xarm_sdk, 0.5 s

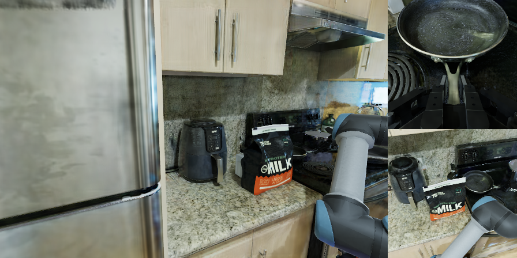R 623 -529 107, 48 57 -67, 77 -64 0, 19. Camera -156 649 516, 90 -37 -22, -38 -93 0
arm.set_servo_cartesian([623.1, -529.1, 106.5, -180.0, -47.9, 50.1])
arm.set_gripper_position(189)

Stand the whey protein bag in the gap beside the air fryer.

arm.set_servo_cartesian([622.7, -528.9, 106.2, -179.6, -47.8, 49.5])
arm.set_gripper_position(551)
